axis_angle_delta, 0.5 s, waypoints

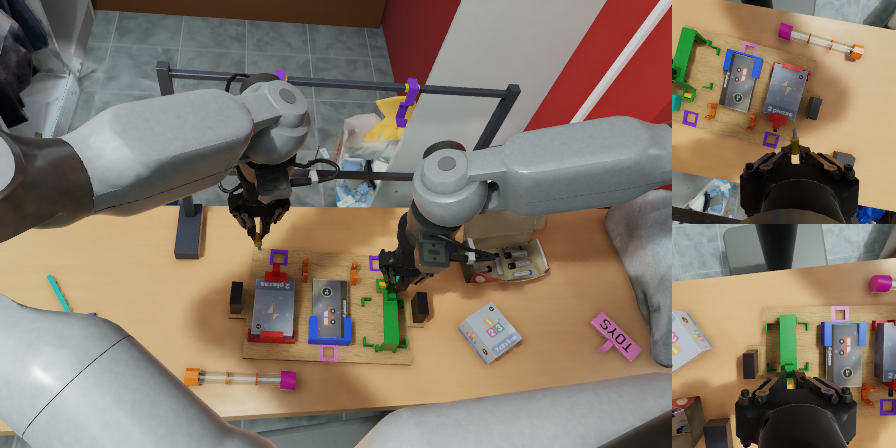R 364 -40 90, -1 -1 -100, 16 99 -1, 12. L 461 192 148, 2 2 -100, -11 99 2, 12. Camera 15 232 873, 53 -20 -83, -16 -98 14

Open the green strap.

right position: -2.0 0.3 1.7; rotation: 0.63 0.77 0.04 0.8; gripper: 0.8
left position: 0.0 0.0 0.0; gripper: 0.0
